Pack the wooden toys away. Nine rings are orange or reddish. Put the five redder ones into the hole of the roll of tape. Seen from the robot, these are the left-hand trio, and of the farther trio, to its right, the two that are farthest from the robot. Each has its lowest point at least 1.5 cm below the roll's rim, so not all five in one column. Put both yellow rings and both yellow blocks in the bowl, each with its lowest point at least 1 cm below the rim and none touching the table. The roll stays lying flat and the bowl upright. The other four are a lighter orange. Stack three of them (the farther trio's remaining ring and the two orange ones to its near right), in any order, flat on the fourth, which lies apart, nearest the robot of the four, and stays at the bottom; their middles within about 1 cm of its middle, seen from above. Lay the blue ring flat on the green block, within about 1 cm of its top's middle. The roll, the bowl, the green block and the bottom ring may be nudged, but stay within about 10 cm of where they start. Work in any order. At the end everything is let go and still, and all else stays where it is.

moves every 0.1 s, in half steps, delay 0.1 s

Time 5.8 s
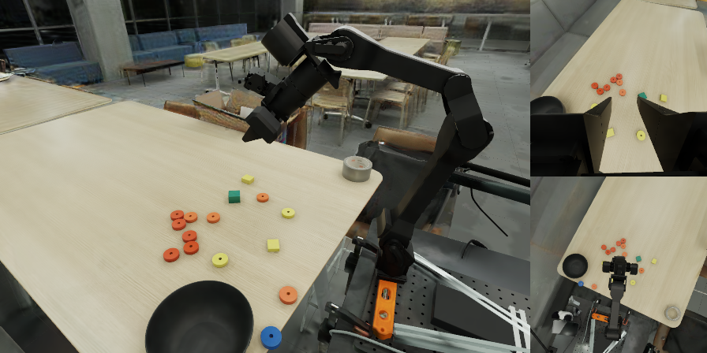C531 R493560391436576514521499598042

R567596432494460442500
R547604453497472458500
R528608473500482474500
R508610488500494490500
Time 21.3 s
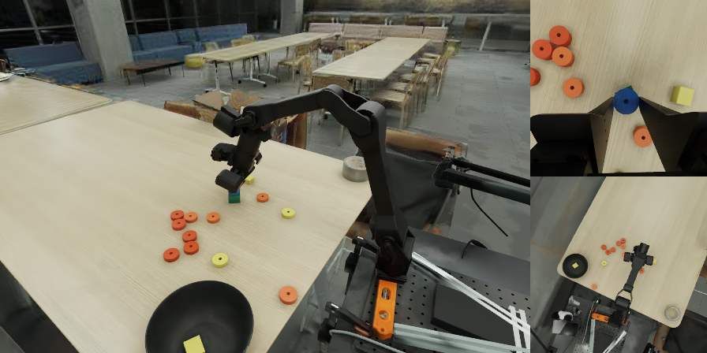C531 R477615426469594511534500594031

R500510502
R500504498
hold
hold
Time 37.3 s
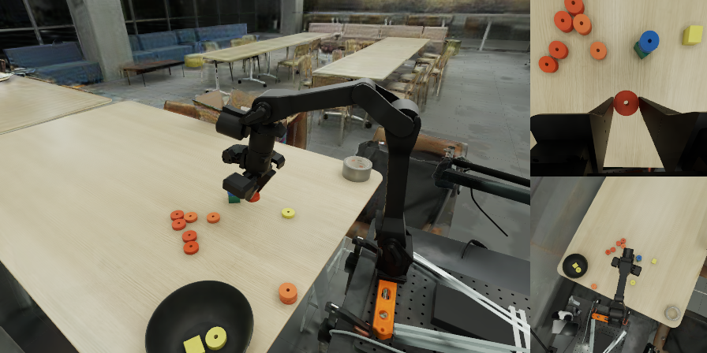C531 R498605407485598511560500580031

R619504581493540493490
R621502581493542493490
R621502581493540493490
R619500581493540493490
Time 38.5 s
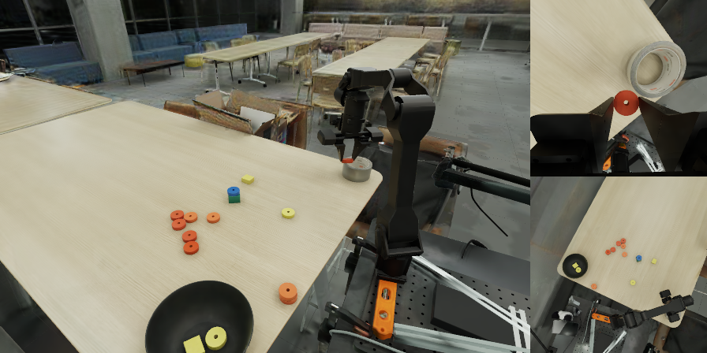C531 R567605454500600498600500510031

R557512539496518501490
R530522521498510500490
R509516507
R502506502
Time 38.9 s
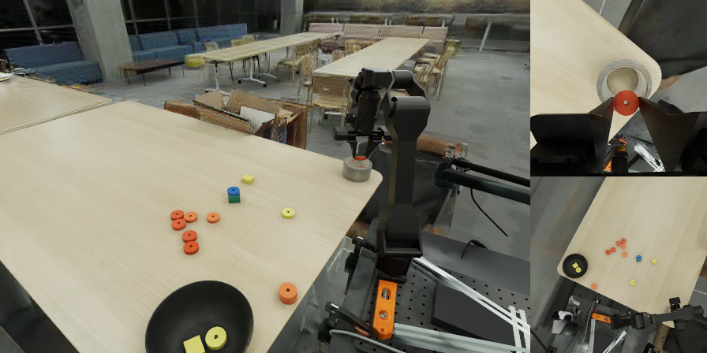C531 R578608461500600495600500498031

hold
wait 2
R500508500
R500518500
R500524500
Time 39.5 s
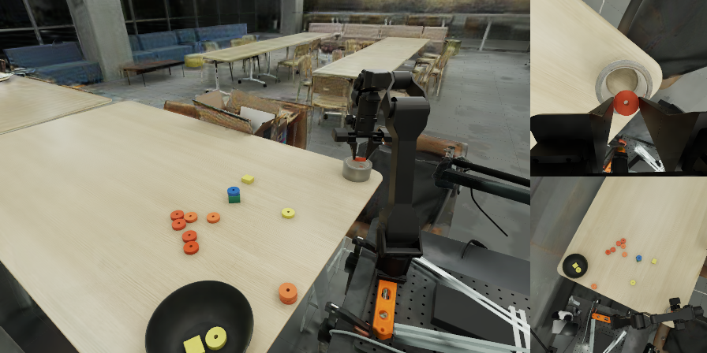C531 R578609461500600495600500498031

R500526500
R500520500
R500514500
R500506500
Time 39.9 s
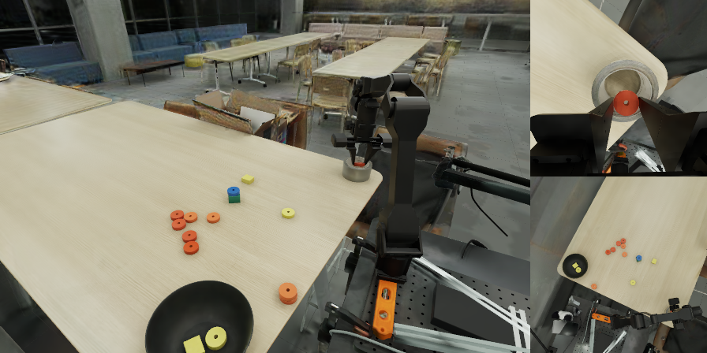C531 R578614461500600495600500498031

hold
hold
hold
R498500500500500500514
R500500500500500498510
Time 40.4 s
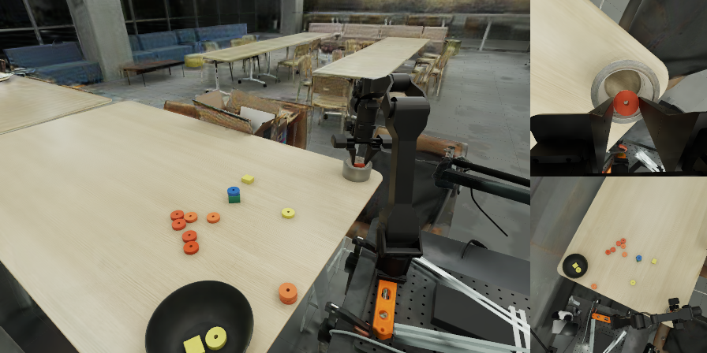C531 R578614461500600495600500497031

R500484500500498500510
R500468500
R486460490504494499500
R476460478506488499500
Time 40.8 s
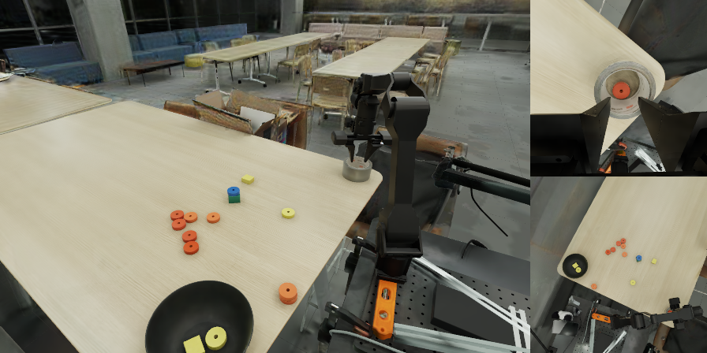C531 R577609460500600496600500498040

R446478457510474500500
R424496436512464500500
R406504423514456502500
R403502417517454503500
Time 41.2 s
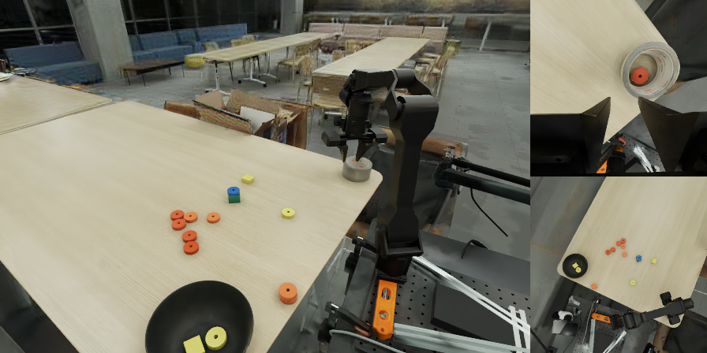C531 R566606451500600503599500517040

R398502414517452507500
R398502414517452507500
R398502414516452509500
R398500414516454509500
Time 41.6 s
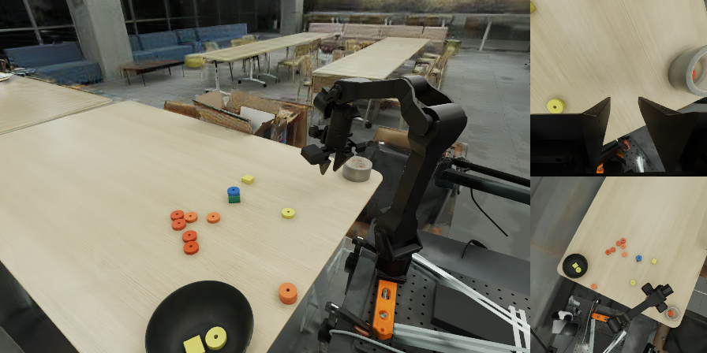C531 R542606431491599515585500553040

R400500414514454512500
R398502414514452512500
R412526426512460510500
R424546436508466511500
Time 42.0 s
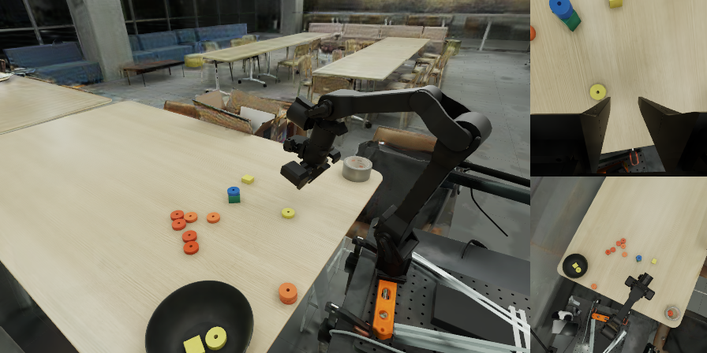C531 R522608414477596519564500577040

R455550463505480507500
R476542480503490504500
R493522495
R498508498
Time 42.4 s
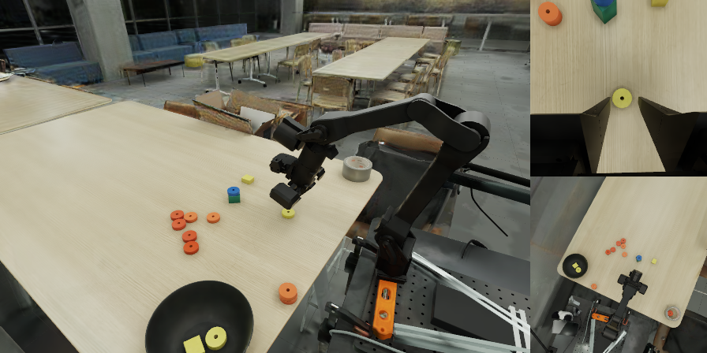C531 R516616409472594519556500583040

hold
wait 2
R500512500500500500509
R500528500500500500509
R500534500
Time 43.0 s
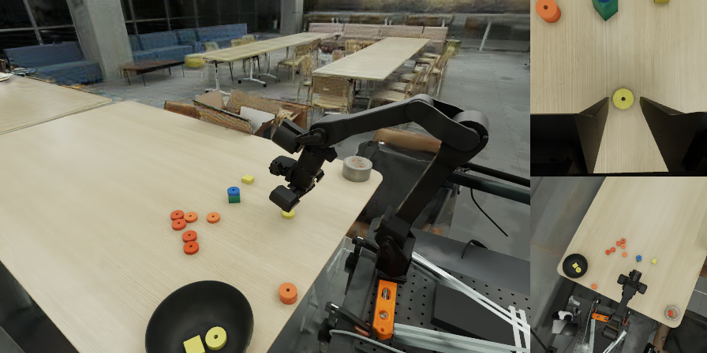C531 R516618409472594519557500582050

R500530500
R500520500
R500514500
R500508500
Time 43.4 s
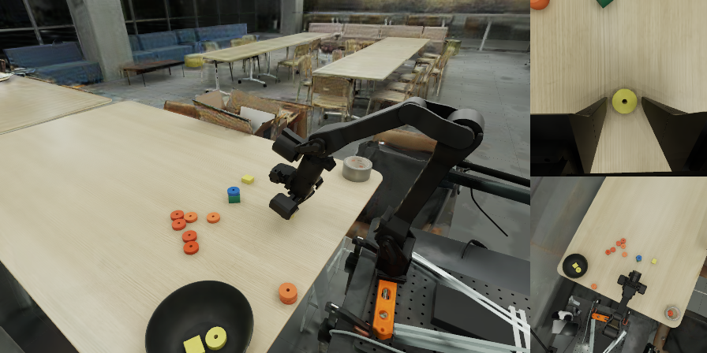C531 R516623409472594519557500582049

R500504498
hold
hold
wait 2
R500500500500500500460
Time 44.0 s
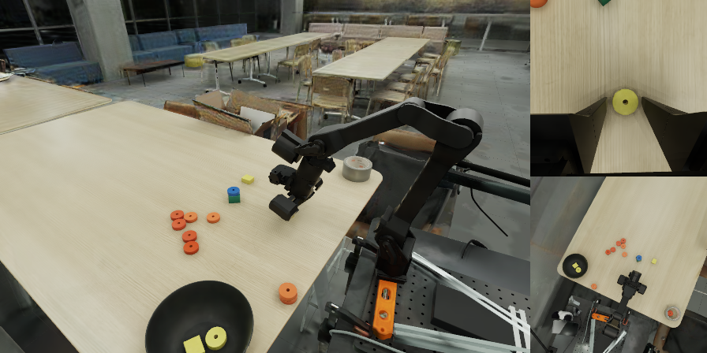C531 R516623409472594519557500582049

R500500500500500500460
R502500500500500500466
R500500500500500500469
R500500500500500500469
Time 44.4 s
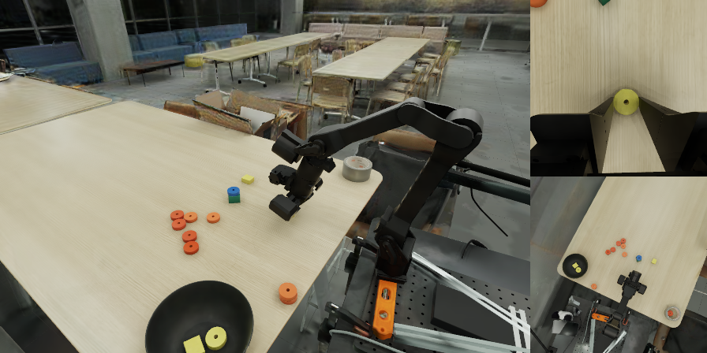C531 R516623409472594519557500582031

R500500500500500500469
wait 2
R499482496
R497466492500498500490
R484438466500490500490
R472420442500484500490
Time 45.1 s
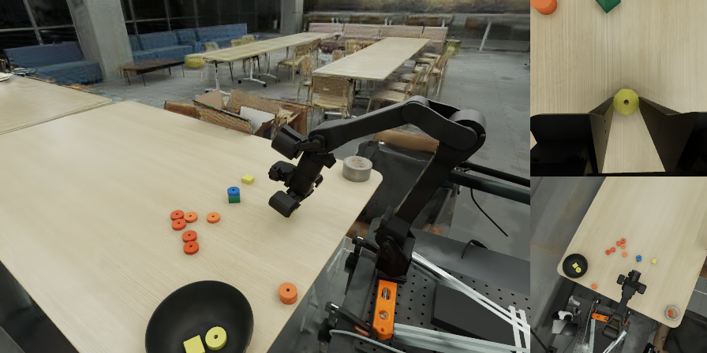C531 R515617407472594518554500584031

R458416408500478500490
R449420389498474500490
R443448378498470500490
R441472378500470500490
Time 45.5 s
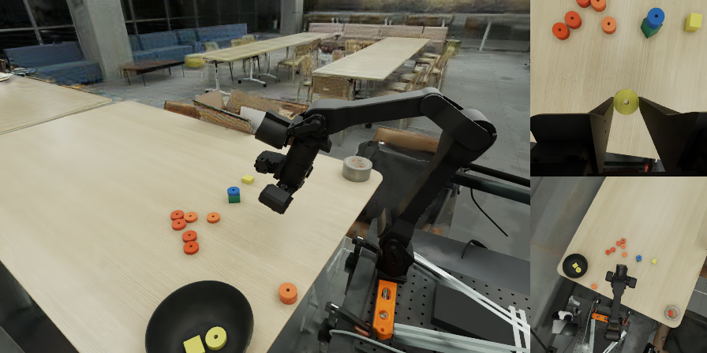C531 R506603389470594513541500591031

R440492376500470500490
R441496378500472500490
R441498380500472500490
R439496379500470502490
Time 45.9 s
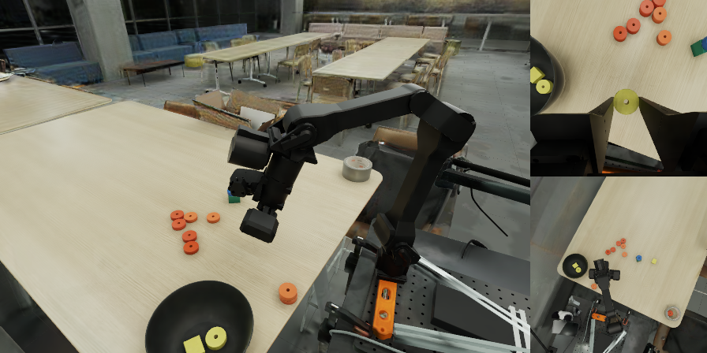C531 R493601361468594506519500598031

R440496376498470502490
R440498376498470500490
R441510378500470500490
R441522378500470500490
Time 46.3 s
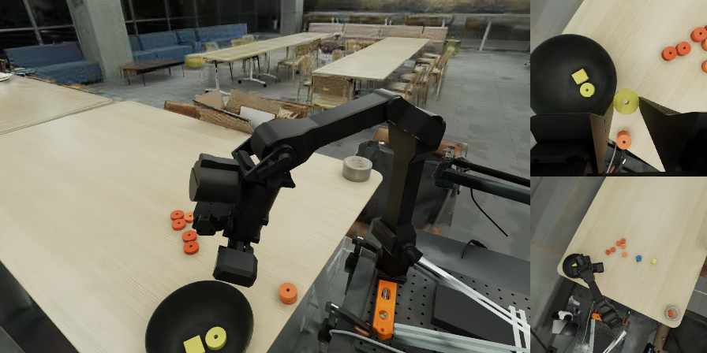C531 R480601337466594499498500600031

R447542391500472500490
R451556403500476500490
R467558439500486500490
R482552465500492502490
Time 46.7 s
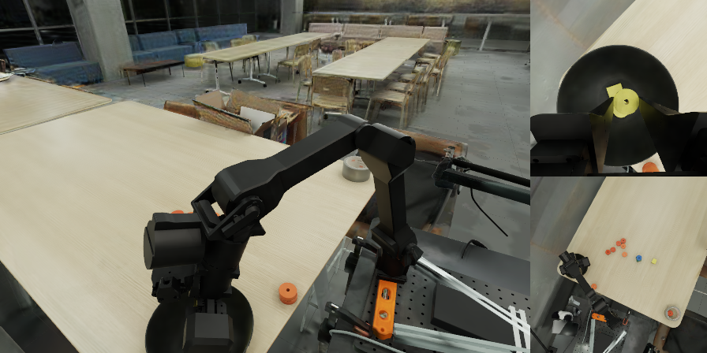C531 R472610319467594494483500598031

R492536487
R497526494
R500510498
R500504500
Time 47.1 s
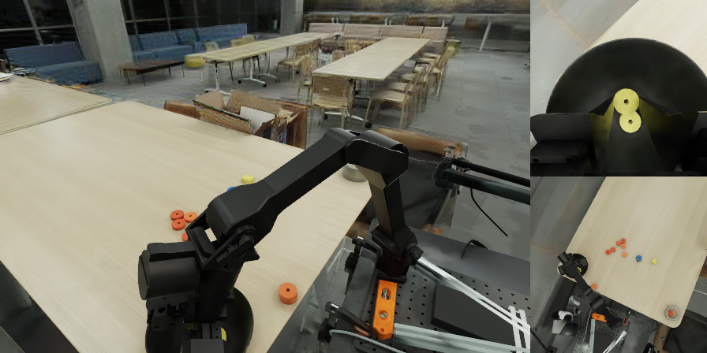C531 R470617316467594493480500598031

hold
hold
R500500500500500500519
R500498500500500500519
R499482504500502500518
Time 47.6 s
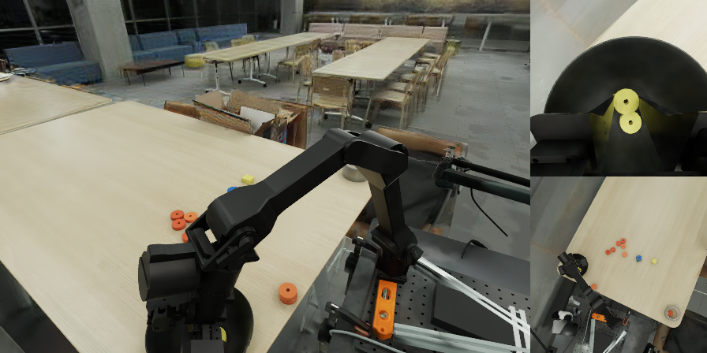C531 R470617316467594493480500598049

R500464510
R493440540500514500500
R486422569500524500500
R479424603500536500500
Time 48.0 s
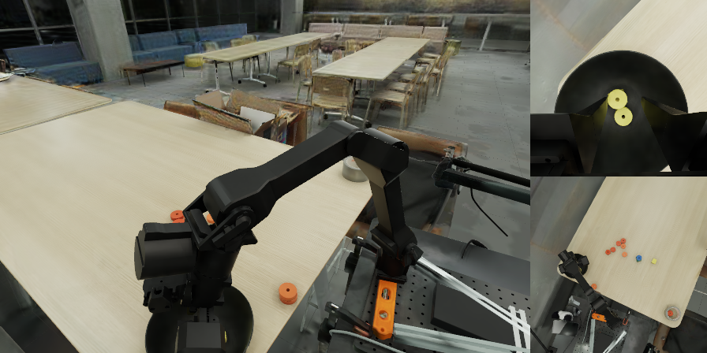C531 R469609321467594495485500599049

R474436620500544498500
R472464631500548498500
R472486631500548500500
R470520631500546500500
